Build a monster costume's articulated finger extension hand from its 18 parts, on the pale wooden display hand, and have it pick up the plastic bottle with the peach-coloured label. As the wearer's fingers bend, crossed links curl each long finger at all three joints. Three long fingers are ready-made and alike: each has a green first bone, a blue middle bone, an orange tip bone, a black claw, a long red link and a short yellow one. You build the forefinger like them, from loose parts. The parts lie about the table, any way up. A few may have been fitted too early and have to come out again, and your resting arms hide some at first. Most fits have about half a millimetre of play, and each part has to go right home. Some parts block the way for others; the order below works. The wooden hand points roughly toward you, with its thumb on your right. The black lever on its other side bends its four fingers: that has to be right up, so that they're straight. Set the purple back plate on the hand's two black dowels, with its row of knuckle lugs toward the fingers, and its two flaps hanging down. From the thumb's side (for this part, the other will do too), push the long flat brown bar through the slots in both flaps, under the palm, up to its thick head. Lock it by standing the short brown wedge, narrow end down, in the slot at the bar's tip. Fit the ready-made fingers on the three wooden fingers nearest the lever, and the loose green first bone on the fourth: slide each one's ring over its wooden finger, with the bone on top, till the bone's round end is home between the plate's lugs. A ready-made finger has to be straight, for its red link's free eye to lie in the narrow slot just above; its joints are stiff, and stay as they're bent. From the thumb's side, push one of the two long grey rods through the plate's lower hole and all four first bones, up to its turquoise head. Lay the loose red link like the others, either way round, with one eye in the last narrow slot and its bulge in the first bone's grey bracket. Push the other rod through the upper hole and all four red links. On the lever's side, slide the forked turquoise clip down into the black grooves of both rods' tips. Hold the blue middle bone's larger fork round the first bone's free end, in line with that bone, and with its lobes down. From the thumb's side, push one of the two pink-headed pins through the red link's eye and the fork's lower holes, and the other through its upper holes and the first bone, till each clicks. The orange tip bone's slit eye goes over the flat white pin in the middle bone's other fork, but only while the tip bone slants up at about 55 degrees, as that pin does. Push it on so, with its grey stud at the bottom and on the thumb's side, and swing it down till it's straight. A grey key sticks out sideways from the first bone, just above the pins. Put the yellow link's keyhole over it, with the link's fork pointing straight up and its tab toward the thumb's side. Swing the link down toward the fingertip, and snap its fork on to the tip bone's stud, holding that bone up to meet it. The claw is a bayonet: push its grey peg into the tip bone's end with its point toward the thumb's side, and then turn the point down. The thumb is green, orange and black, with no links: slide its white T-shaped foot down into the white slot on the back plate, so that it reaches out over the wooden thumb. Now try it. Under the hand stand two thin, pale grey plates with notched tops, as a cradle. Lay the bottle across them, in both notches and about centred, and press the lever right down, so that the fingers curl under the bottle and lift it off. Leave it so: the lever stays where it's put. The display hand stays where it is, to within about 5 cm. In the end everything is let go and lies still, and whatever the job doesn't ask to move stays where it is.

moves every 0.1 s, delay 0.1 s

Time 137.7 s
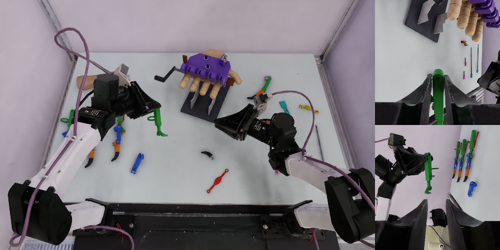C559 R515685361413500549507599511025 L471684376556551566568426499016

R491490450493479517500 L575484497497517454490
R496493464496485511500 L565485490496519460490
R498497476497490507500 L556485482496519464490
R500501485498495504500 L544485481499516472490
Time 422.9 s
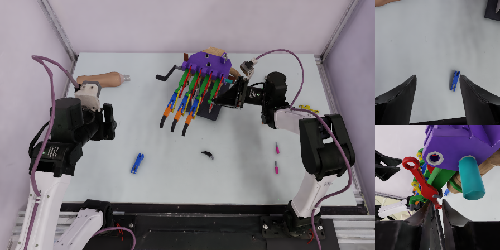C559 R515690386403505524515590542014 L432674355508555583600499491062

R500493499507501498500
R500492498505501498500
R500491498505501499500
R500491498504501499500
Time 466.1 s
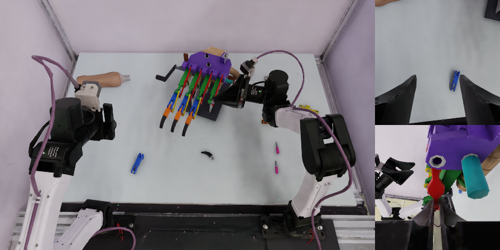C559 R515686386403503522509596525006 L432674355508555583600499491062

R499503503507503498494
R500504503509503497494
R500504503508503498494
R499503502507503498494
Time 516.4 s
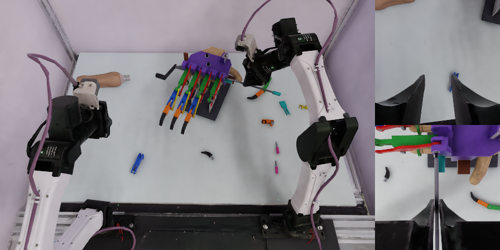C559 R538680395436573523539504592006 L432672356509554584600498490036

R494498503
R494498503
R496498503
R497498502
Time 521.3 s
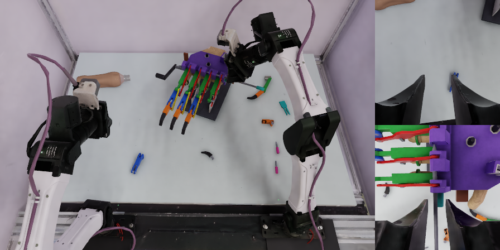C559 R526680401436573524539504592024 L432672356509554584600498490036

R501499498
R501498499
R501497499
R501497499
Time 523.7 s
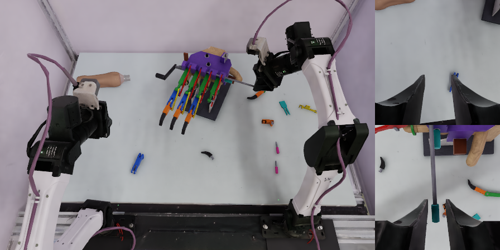C559 R547680393439574527542502591024 L432672356509554584600498490036

R506506492498497502500
R506506492498497503500
R505506492498497503500
R502503495498497503500
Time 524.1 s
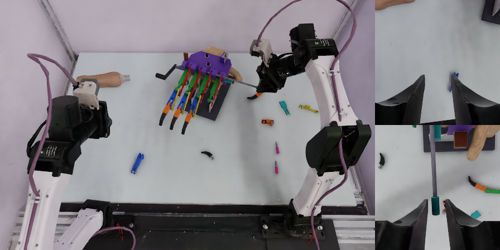C559 R550681391439575526542502591024 L432672356509554584600498490036

R499503496498496503500
R496504496498496503500
R496504497498497503500
R496503498498497503500
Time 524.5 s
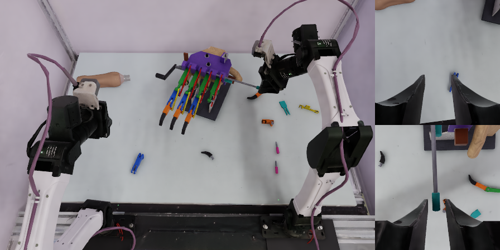C559 R551681391439575526541502591024 L432672356509554584600498490036

R497504498498497503500
R497504498498498502500
R498504499
R499504500
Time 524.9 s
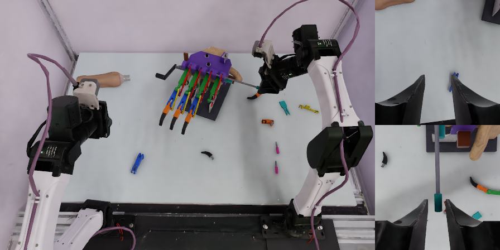C559 R550680390437573525539503592024 L432672356509554584600498490036

R500505500
R500505501
R500505501
R500505501
R500505501
R500504501
R501504501
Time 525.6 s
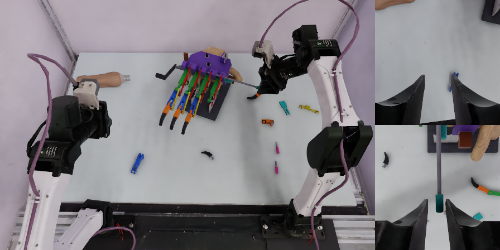C559 R550680390436573524539504592024 L432672356509554584600498490036

R500502501
hold
hold
hold
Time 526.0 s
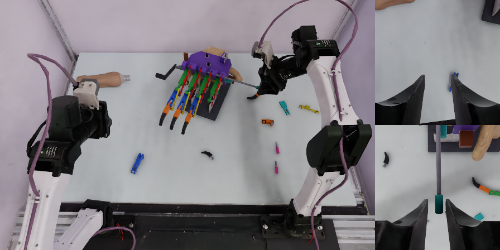C559 R550681390436573523539505592024 L432672356509554584600498490036

R500499501501500500495
R500499501501500500495
R501499501501500500495
R501499501501500500495
R500499501501500500495
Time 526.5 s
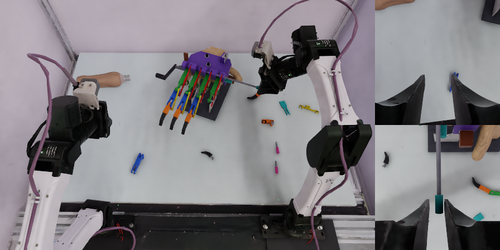C559 R550681390436573523539505592019 L432672356509554584600498490036

R500499501501500500495
R500499501501500500495
R500499500501500500495
R500499500500500500495
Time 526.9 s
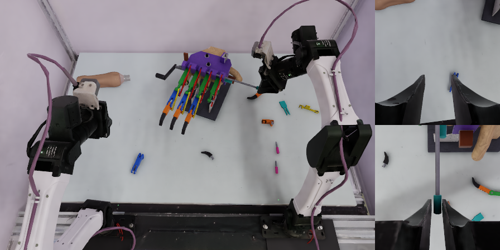C559 R550681390436573523539504592013 L432672356509554584600498490036

R501499500500500500495
R500498500500500500495
R500498500500500500495
R500498500500500500508
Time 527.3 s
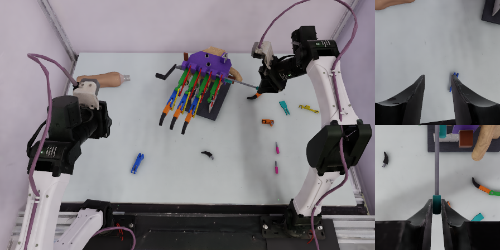C559 R550682390436573523539505592011 L432672356509554584600498490036

R500498500
R500498500
R500498500
R500498500
R500498500
hold
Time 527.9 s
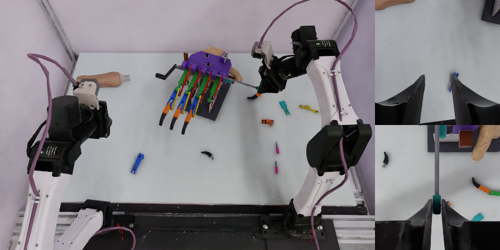C559 R550682390436573523539505592011 L432672356509554584600498490036

hold
hold
R499498501
R497497502
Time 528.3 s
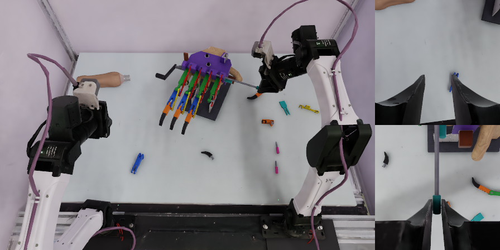C559 R550681390436573523539505592011 L432672356509554584600498490036

R494498503
R492499503
R492500504
R490500505
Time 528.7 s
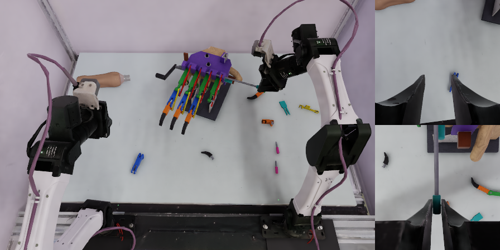C559 R550681390436573523539505592011 L432672356509554584600498490036

R487500505
R488500505
R487500506
R487500507
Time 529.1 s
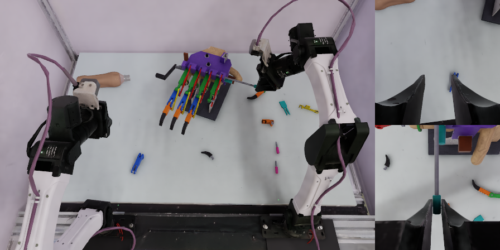C559 R548680391436573523539506592011 L432672356509554584600498490036

R486500507
R485500507
R486500508
R487500507
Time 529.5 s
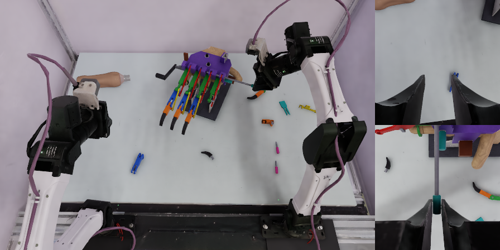C559 R546681392436574522539506592011 L432672356509554584600498490036

R486499508
R486499508
R487499508
R486499507
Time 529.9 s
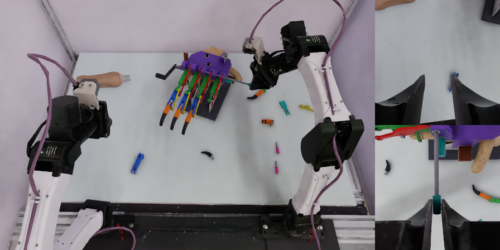C559 R543681393436574522539506592011 L432672356509554584600498490036

R486499507
R486499507
R485499508
R484499508
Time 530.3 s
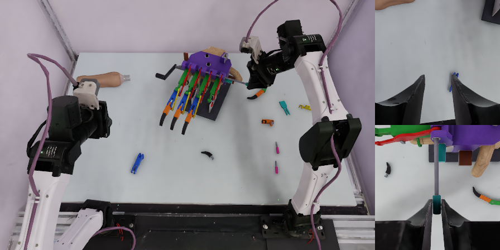C559 R541681394436574522539506592011 L432672356509554584600498490036

R485499508
R485499508
R485499508
R485499508
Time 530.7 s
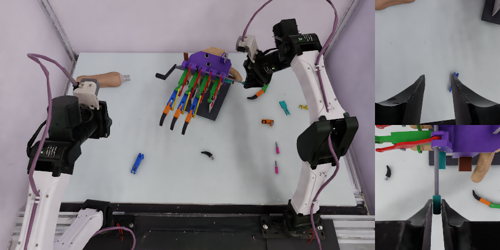C559 R539681395436574522539506592011 L432672356509554584600498490036

R485499508503500500500
R484498508503500500500
R485499508503500500500
R485498508
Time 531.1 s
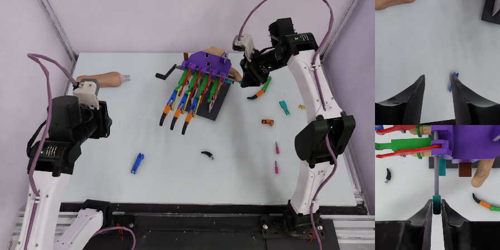C559 R536681396436574522539506592011 L432672356509554584600498490036

R485498508
R486498508
R485498508
R485498508
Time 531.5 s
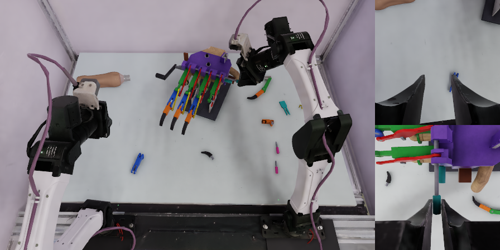C559 R534681397436574522539507592011 L432672356509554584600498490036

R485498508503500500500
R485498508503500500500
R484498508503500500500
R485498508503500500500
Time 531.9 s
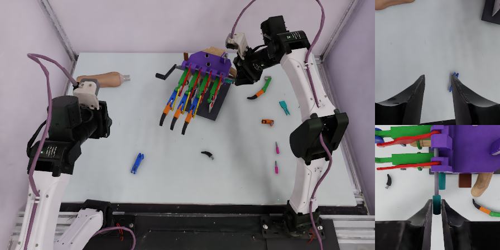C559 R532681398436574522539507592011 L432672356509554584600498490036

R485498508503500500500
R485498508503500500500
R486498507504500500500
R486498507504500500500
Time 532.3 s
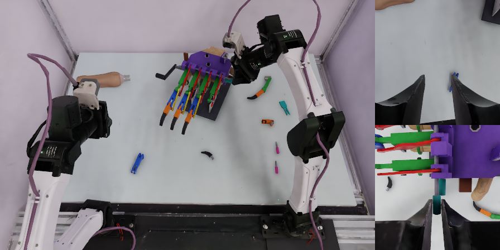C559 R530681399436574521539507592011 L432672356509554584600498490036

R487498507504500500500
R487498507503500500500
R486498508503500501500
R487498507503500501500
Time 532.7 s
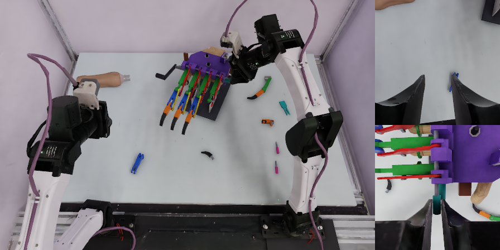C559 R528681399437574522539507592011 L432672356509554584600498490036

R490498506503500500500
R491498505503500500500
R491498505503500500500
R492498504503500500500
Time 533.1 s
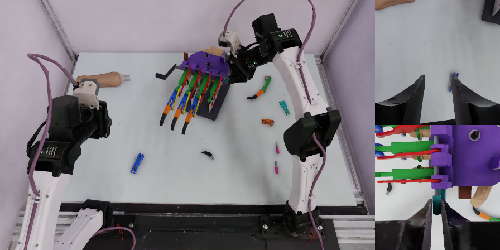C559 R527681400436574522539507592011 L432672356509554584600498490036

R493498504503500500500
R493498504503500500500
R495498504
R496498503
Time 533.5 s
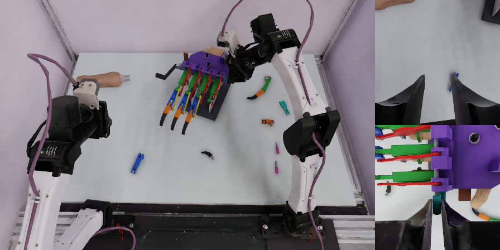C559 R526681400437574523539505592011 L432672356509554584600498490036

R498498503
R499498502
R500498502
R500498501
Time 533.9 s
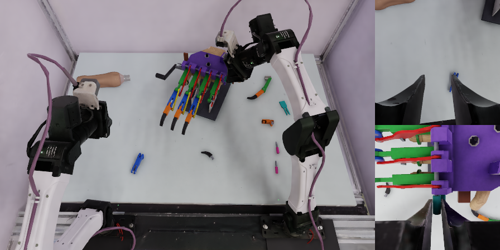C559 R525681401437574523539505592011 L432672356509554584600498490036

R500498502
R500498502
R500498501
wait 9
R502499500
R503499500
R501499501
R497499501
R496499501
R496499502
R496499503
R496499502
R497499502
R497499502
R497499502
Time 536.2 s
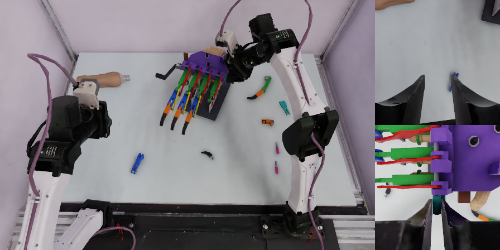C559 R525681401437574523539505592011 L432672356509554584600498490036

R497499502
R497499502
R497499502
R497499502
R498499502
R498499502
R499499502
R499499501501500500490
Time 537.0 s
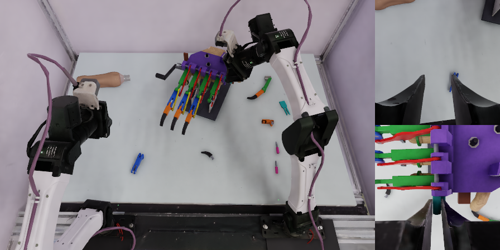C559 R525681401437574523540505592011 L432672356509554584600498490036

R500500501
R500500501501500500514
R500500501501500500510
R500500501501500500509
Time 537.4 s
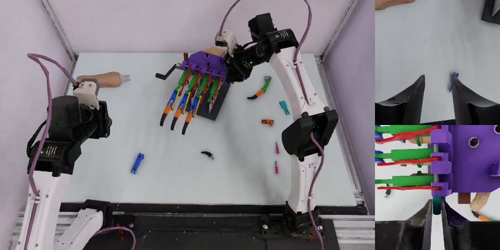C559 R524680402436573524539504592016 L432672356509554584600498490036

R504504494496500499500
R504504493496500499500
R504504493496500499500
R504505494496500499500
R504504494496500499500
R504504494496500499500
R504504494496500499500
R504505495497501498500
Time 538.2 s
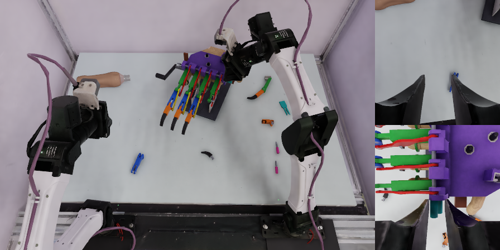C559 R523680402435572525539503592022 L432672356509554584600498490036

R503504496
R502504498
R502503499
R502503500
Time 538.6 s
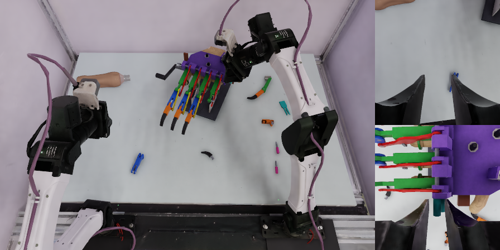C559 R524680401436573523539505592022 L432672356509554584600498490036

R502503500
R502503501
R502503501
R502502500
R501502500
